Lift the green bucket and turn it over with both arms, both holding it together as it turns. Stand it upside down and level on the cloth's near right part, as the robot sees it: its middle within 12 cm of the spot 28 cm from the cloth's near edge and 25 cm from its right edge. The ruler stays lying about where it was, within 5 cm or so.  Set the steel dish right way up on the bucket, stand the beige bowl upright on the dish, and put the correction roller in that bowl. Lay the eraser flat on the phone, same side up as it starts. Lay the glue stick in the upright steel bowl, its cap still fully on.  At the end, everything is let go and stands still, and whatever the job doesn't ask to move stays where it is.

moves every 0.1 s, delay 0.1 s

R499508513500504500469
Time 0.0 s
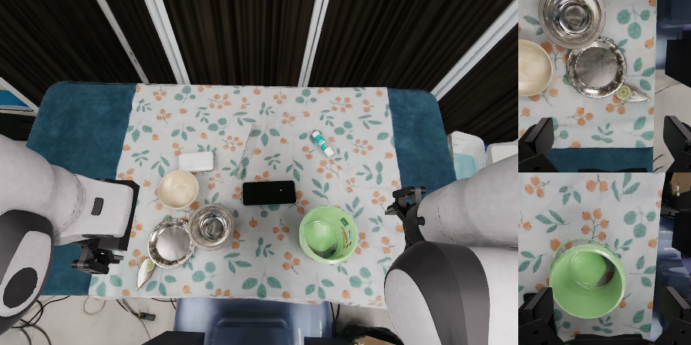C569 R562633269500600502499502400085e559550149 L439634271501600499497499400085e433550153

R498516525500508500469
R496524537499512500471
R496525532498511500487
R495528537496511501500
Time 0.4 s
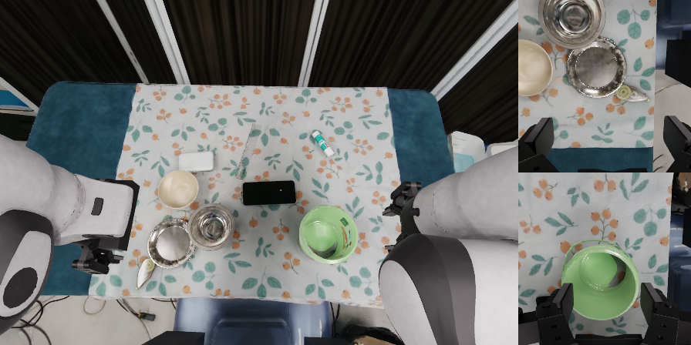C569 R562635274501600505493505400054e559549153 L439634271501600499497499400085e433550153

R495528540496513501500
R495529545497514501500
R496523537497512501500
R495525538497512502500
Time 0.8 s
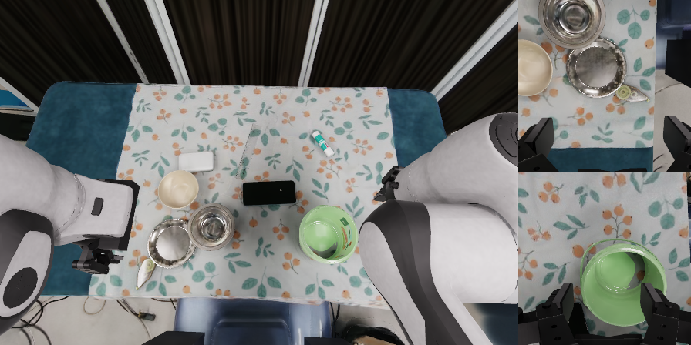C569 R561642283502600504482504402054e558544166 L439634271501600499497499400085e433550153

R495526540498513502500
R494528544499515502500
R495524536498512502500
R494526537498512502500
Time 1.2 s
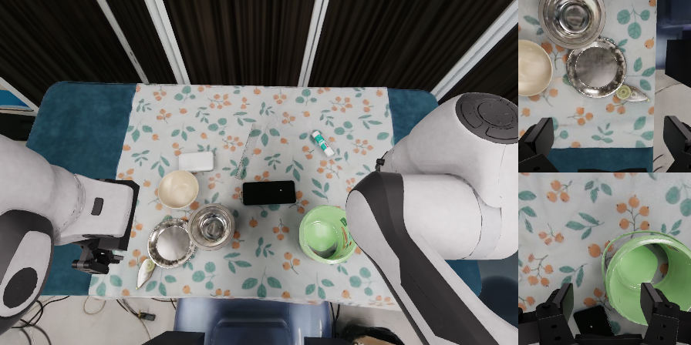C569 R560648293501600503471504404054e558542180 L439634271501600499497499400085e433550153

R494527540498513502500
R494529544498514502500
R495524536498511501500
R495526538498511501500
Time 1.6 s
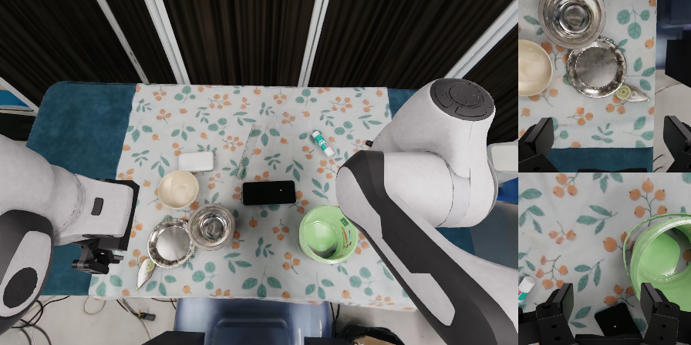C569 R559654303501600503460503408054e559542193 L439634271501600499497499400085e433550153

R496528541498513501500
R496529545499514501500
R497525537499511500500
R498527539499511500500
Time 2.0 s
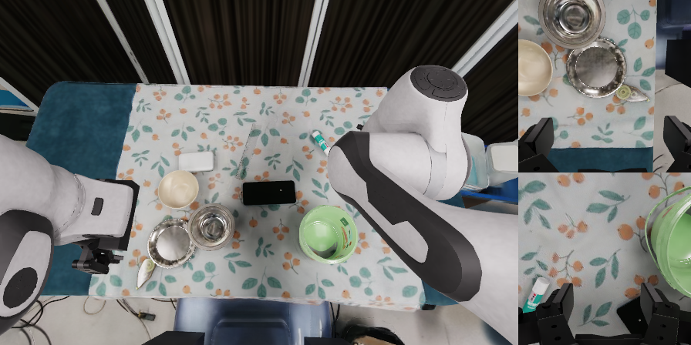C569 R557660313500600502449501414054e559544205 L439634271501600499497499400085e433550153

R498528540499512499500
R498530544499513499500
R498525537499510499500
R497527539498510499500
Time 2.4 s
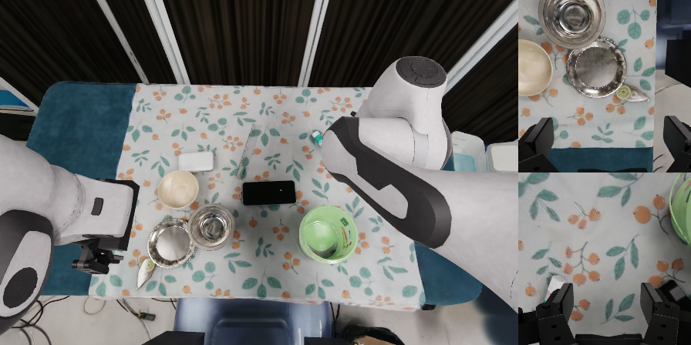C569 R557668324499600502438500421054e560549218 L439634271501600499497499400085e433550153

R497529541499512498500
R496531545499513498500
R497526537499510498500
R498528539499510498500
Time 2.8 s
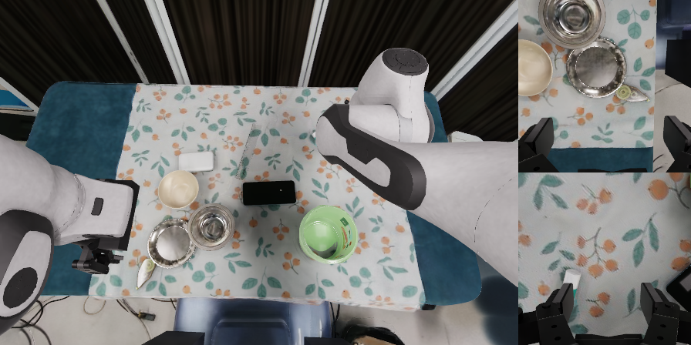C569 R555673332498600501431500428054e561553227 L439634271501600499497499400085e433550153

R499529541499511498500
R500529543499513498500
R501526537499510497500
R501525533498509497500
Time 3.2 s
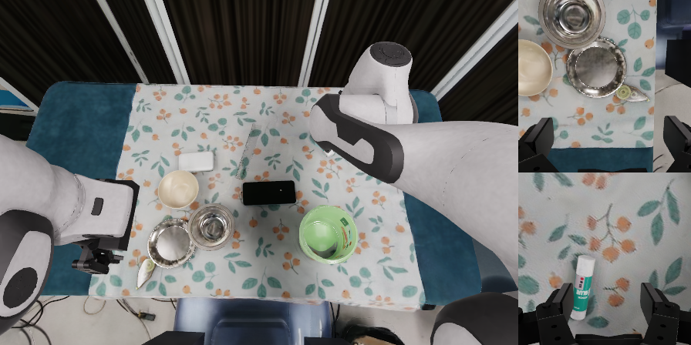C569 R554679343498600501423499436054e560560237 L439634271501600499497499400085e433550153

R501522529498508497500
R501519525498508497500
R502516522498507497500
R502514518498506498500
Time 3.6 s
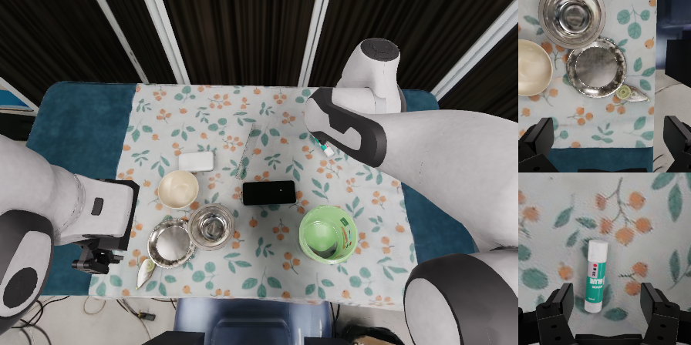C569 R553685351498600501418499443054e560567244 L439634271501600499497499400085e433550153

R502512515498504498500
R502511513498504498500
R502511512498504498500
R501511511498504498500
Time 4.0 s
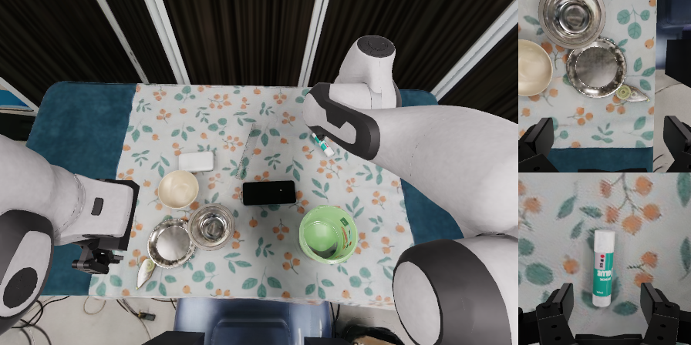C569 R553687354498600501416499445054e560570247 L439634271501600499497499400085e433550153

R501511511498504498500
R501510509498503498500
R501508506498502498500
R502506504498502498500
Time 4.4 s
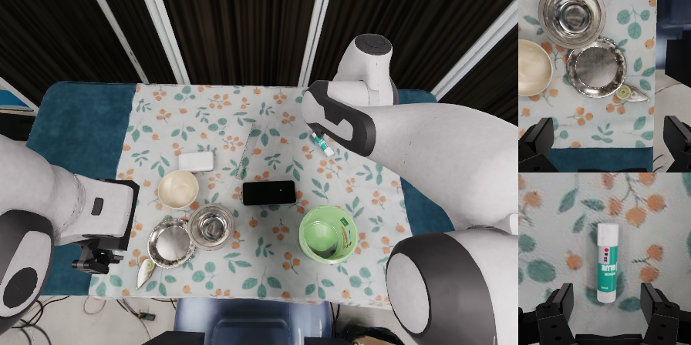C569 R553688357498600501415499448054e559572249 L439634271501600499497499400085e433550153

R502505502498501498500
R502505501
R502505501
R501505501
